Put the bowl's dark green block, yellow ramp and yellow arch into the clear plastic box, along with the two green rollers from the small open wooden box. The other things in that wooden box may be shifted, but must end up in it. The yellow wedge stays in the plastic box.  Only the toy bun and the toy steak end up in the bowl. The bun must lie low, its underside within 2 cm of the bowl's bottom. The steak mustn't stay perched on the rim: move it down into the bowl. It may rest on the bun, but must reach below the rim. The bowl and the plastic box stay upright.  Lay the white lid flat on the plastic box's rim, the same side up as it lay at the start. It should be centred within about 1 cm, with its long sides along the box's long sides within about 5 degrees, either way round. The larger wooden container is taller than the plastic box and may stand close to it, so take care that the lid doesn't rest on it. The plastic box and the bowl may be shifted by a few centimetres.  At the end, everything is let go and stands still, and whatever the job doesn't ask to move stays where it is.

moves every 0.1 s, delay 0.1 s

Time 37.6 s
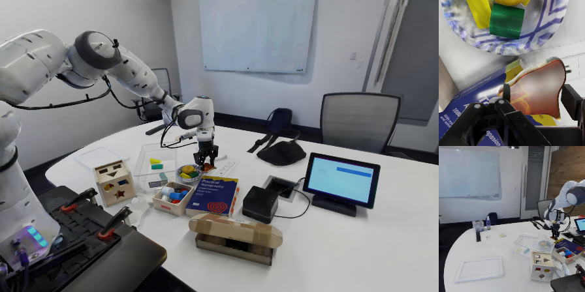C527 R482644475499600495572504569059e402512422

R520493466498497504490
R523495463498497504490
R518494469498497504490
R519498469498497504490
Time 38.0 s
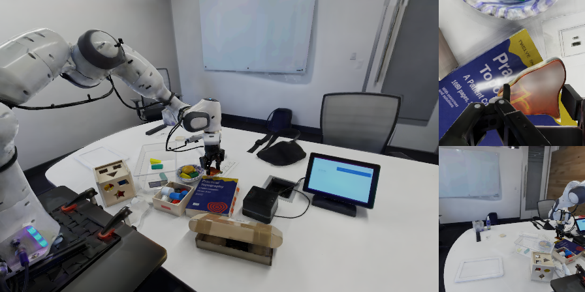C527 R490645465498600494572506569059e407511420

R518501472498497504490
R517504474498497504490
R516506476498497503490
R512505483499497503490
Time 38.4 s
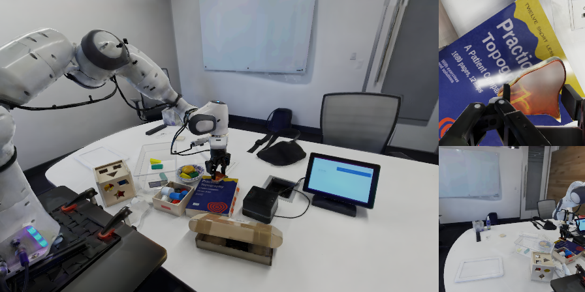C527 R496646456496600493572507569059e411512417

R509506488499497502490
R508506492499497502490
R508507494499497502490
R508507495500497501490
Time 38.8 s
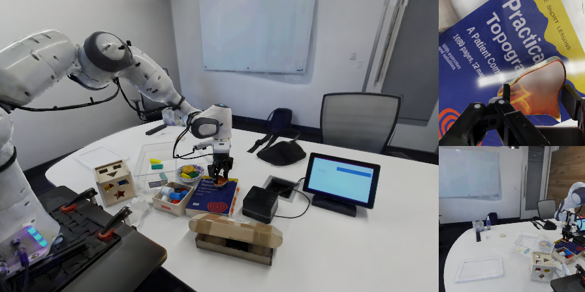C527 R498648452495600492572509569059e414513416

R509507495500497501490
R509506495500497501490
R510506496
R510504497
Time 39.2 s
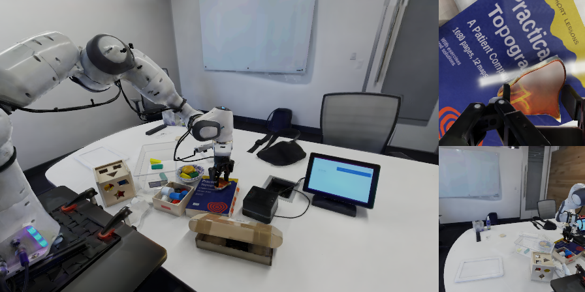C527 R498650450495600492572510569059e415514416

R509503499
R508501501
R506500502
R506499502
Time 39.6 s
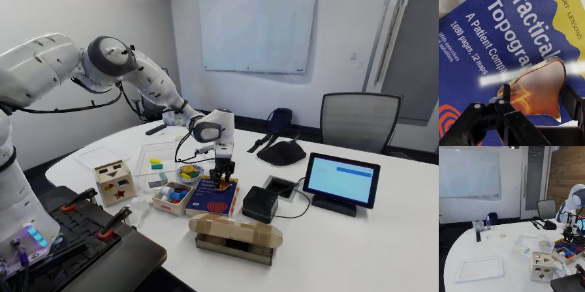C527 R499652449494599492572510569059e416515416

R506499502
R505499501
R504500500500498500518
R502500499499499501518
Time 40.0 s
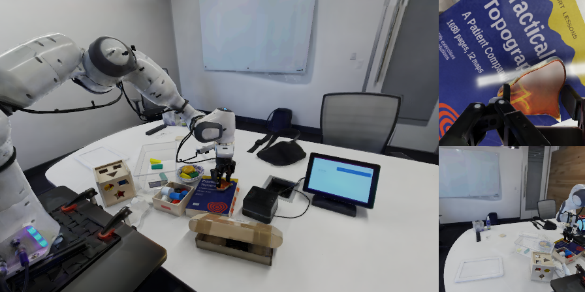C527 R500651449495600493570509570059e416516415

R500500499499499500518
R499500499499500501511
R497500499
R497500499
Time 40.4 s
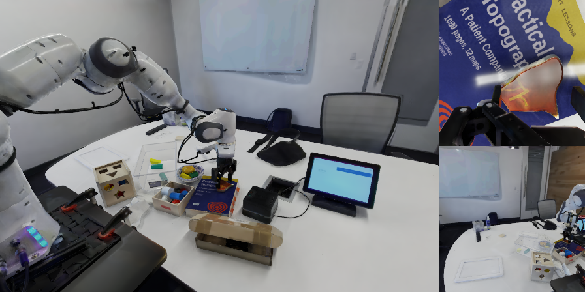C527 R501652449495600493570509571077e417516415

R498500499
hold
hold
hold
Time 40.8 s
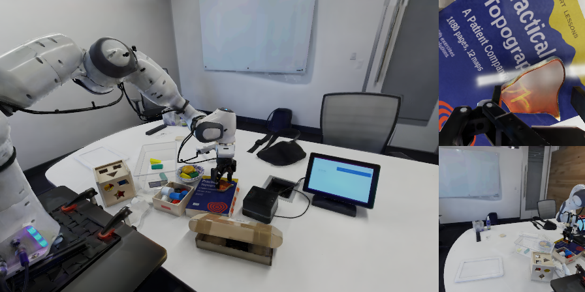C527 R501652449494600492569510571077e417516415

hold
hold
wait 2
R491495507501499500500
R483491514501497500500
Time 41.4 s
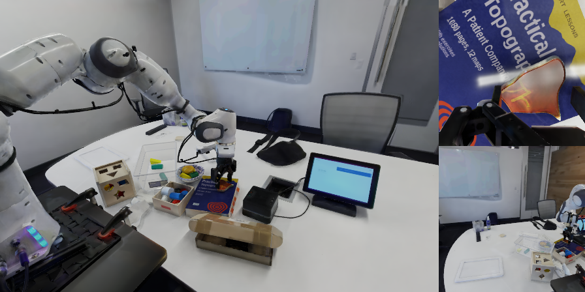C527 R501652449494599492570510571077e417516415

R472487523503492501500
R464483530504489502500
R460480532506487502500
R458479529506485502511
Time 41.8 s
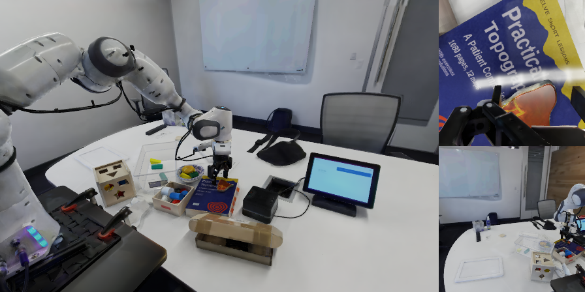C527 R495651457493600494565509575077e415515416

R458479526507485502511
R457480525507484502508
R466483517506487501500
R465485517506487500500
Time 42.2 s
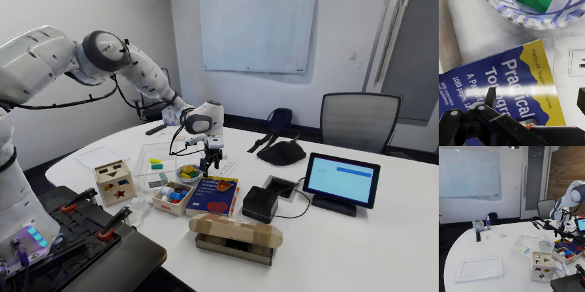C527 R485647467490600499555507583088e411510417

R464486518506487500500
R460486521506486500500
R466487516505488500500
R465488517506487500500
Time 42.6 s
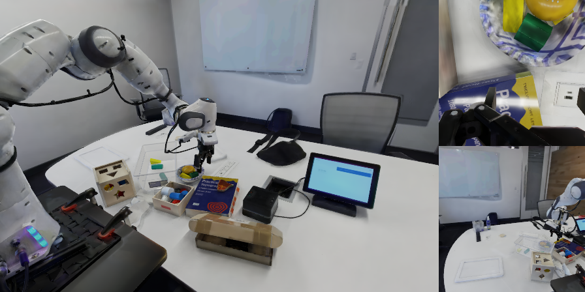C527 R476645475489599502545503589088e408507418

R464489518506486500500
R463489519507486500500
R467490516506488499500
R471495512505490499500
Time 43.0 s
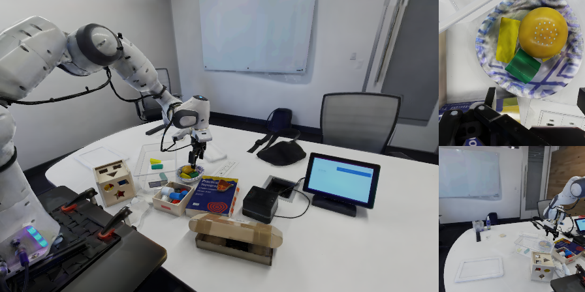C527 R468643482487599506536499593088e406505418

R475500507504491499500
R478503504504492499500
R482504502503493498500
R485504502503494498500
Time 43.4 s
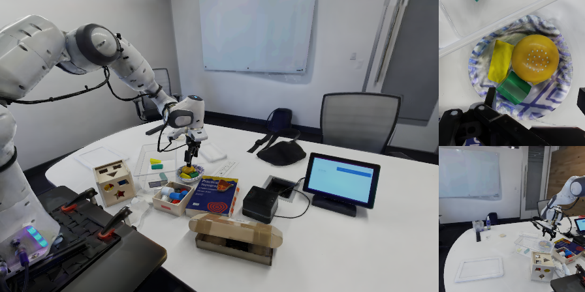C527 R461644488485599509528496596088e405504419

R487503501503495498500
R488504501503496498500
R489505500503496498500
R489505500503496498500
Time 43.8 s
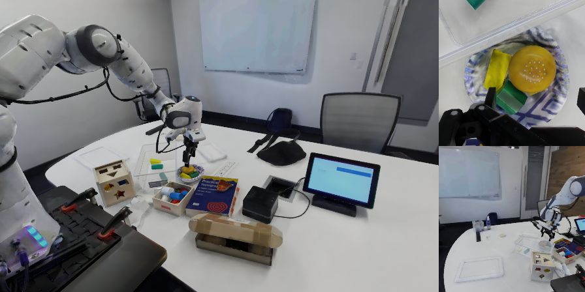C527 R458644490485598510525494597088e404504419

R490505500502496498500
R492504499502497498500
R495504497502497498500
R496504497502498498500
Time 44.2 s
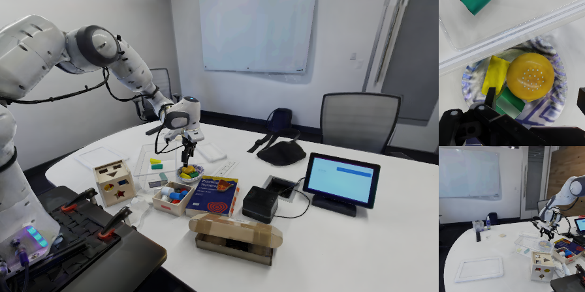C527 R456645491485598510522493597088e404504419

R497504496
R497503496
R497503496
R496502497
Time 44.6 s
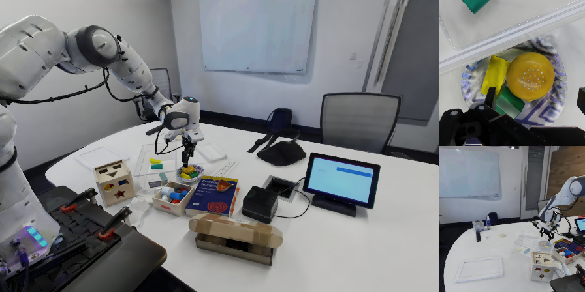C527 R456645491485598511522493597088e404504419

R496501498
R497499499
R499497499
R500496499
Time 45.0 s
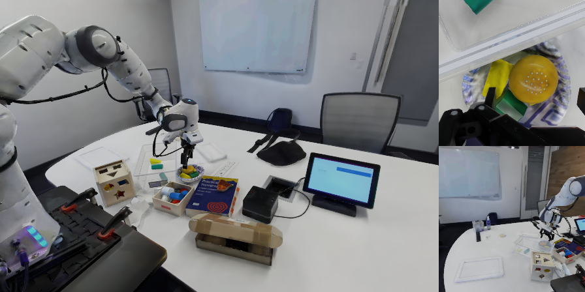C527 R455647490486598512521491597088e403504419

R501496499
R501496499
R501497499
R501498498
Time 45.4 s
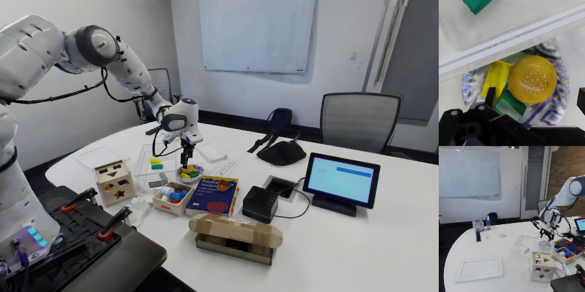C527 R455646491487598512521491597088e403504419

R500499498
hold
hold
hold
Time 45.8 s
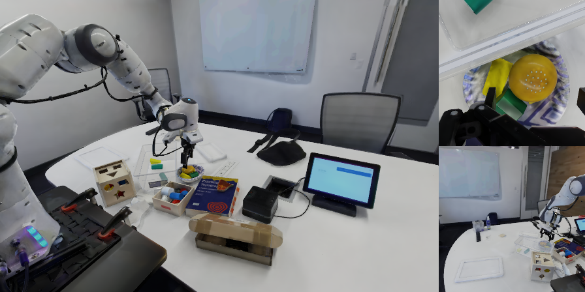C527 R455646490487598512521491597088e403504419

hold
R499508502
R498515504500500502500
R498516504
R498521506
R498524508
R499524510
R500522511
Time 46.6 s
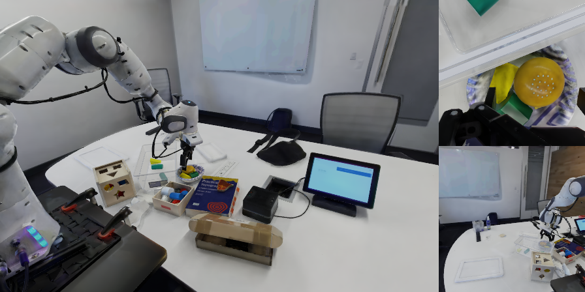C527 R454649489486598511521492597088e403505420

R501520511
R502519511
R502519511
R502520511
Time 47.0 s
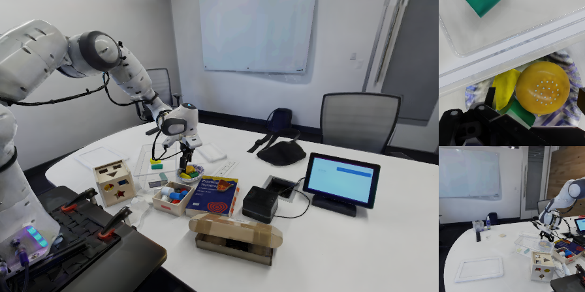C527 R453652489485598510521493598088e403508420

R502519511
R503516511
R504513511503500500500
R505511511503501500500
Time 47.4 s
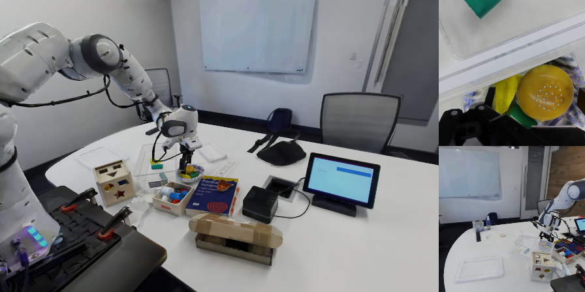C527 R452654489485598510520493598088e403509421

R505510511503501500500
R504510509
R504508506
R502505503501500500460
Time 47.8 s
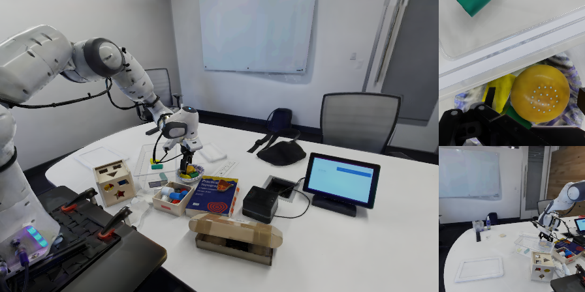C527 R453656491485598512521492597088e404511421

R501502502501500500460
R499499501500500500460
R499497500500500500460
R498498499500500500460
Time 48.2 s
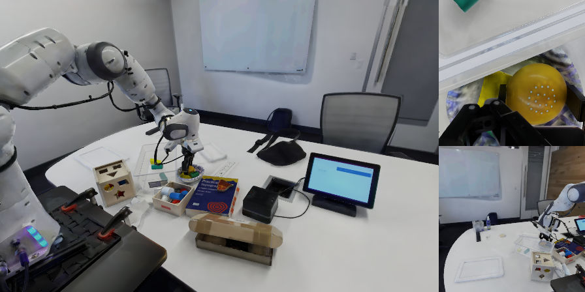C527 R454658492485598513521490597066e405514421

R498498498499500500460
R498498498499500500460
R499498498
R499498498
R499498498
R499498498
R499498498
R499498498
R499498498
R499498497
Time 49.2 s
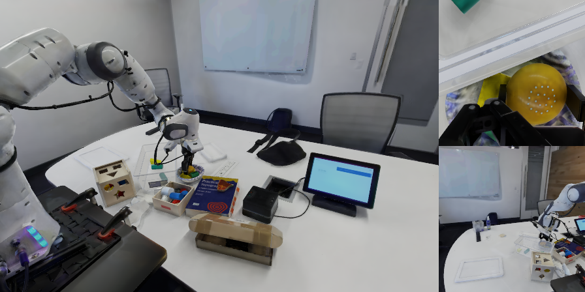C527 R453657493485598513521490597066e405514421

R500498497
R500498497
R500498497
R499498498
R499499498
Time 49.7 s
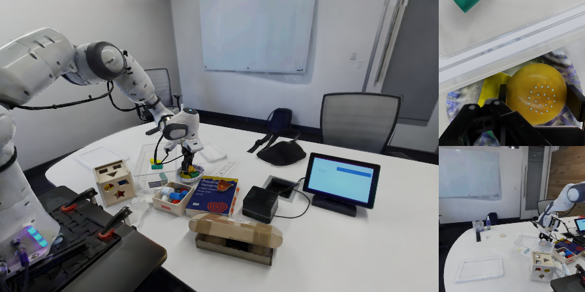C527 R454657492485598513521491597066e405514421

hold
hold
hold
hold
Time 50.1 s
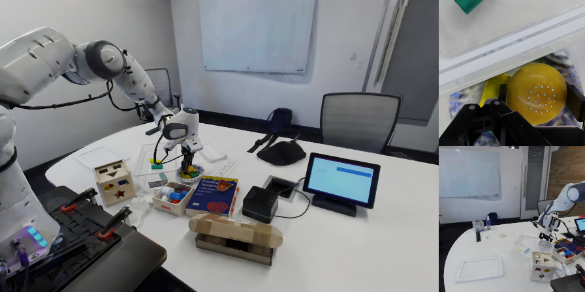C527 R453657492485598512521491597066e405513421

hold
R499494498
R498487496
R500476490
R503467485
R515460472500498500490
R525457461500495500490
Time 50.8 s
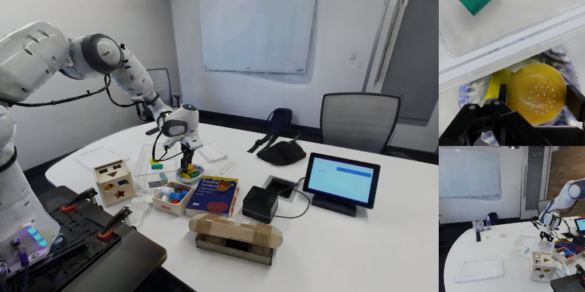C527 R454652490485598512522491597066e404508420

R528466453500493500490
R528476451501492500490
R525486452501491500490
R516493464501492500490
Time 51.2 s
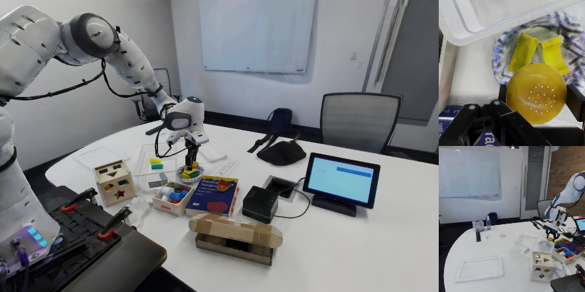C527 R463642477486598511519492598066e406498415

R515497466501492499490
R516499467501492498490
R520499463502491497490
R520499471502492497490
